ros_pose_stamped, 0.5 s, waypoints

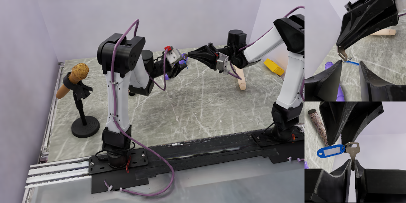R 340 -45 195, -3 100 -3, 5 3 100, 7. L 325 -5 175, 27 -95 14, -82 -31 -48, 32. Camera -489 273 687, 75 -13 -65, -18 -98 -1
right_pose: {position: {x: 0.3397, y: -0.0447, z: 0.1954}, orientation: {x: -0.006, y: -0.717, z: -0.697, w: 0.026}}
right_gripper: {position: 0.0065}
left_pose: {position: {x: 0.3250, y: -0.0049, z: 0.1753}, orientation: {x: 0.408, y: -0.512, z: 0.698, w: 0.289}}
left_gripper: {position: 0.0323}

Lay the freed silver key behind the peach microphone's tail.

right_pose: {position: {x: 0.3394, y: -0.0440, z: 0.1963}, orientation: {x: -0.003, y: -0.716, z: -0.697, w: 0.029}}
right_gripper: {position: 0.0000}
left_pose: {position: {x: 0.3243, y: -0.0023, z: 0.1794}, orientation: {x: 0.480, y: -0.452, z: 0.688, w: 0.304}}
left_gripper: {position: 0.0326}
